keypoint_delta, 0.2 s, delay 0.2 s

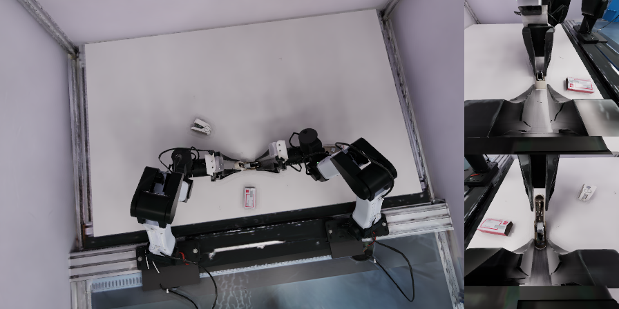R 97 1142 205, -97 22 -13, -13 1 99, 27. L 16 1108 193, 99 7 12, 12 0 -99, 22. Camera 1163, 0 98 20, 100 0 0

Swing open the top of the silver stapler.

R500500500499500510501500490 L499504499500505506500506497
